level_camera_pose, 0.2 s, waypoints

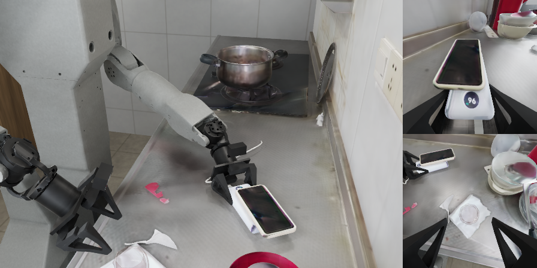R -169 494 508, 70 71 -1, -2 0 -100, 89. L 106 599 734, 33 39 -86, -93 0 -36, 69. Camera 619, 0 49 87, 100 0 0
R458624377570571499498500400089 L526650434533539414407500464069

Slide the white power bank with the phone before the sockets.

R457624377570572499498500400090 L527649433533539414406500465028
